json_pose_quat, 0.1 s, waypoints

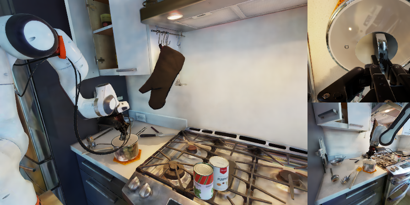R 544 148 155, 32 6 -94, -19 98 0, 13. Camera -4 -560 562, 75 61 -25, 61 -78 -8
{"arm": {"position": [0.544, 0.148, 0.155], "rotation": [0.165, -0.095, 0.982, 0.015], "gripper": 0.013}}

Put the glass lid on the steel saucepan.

{"arm": {"rotation": [0.164, -0.095, 0.982, 0.013], "gripper": 0.055}}
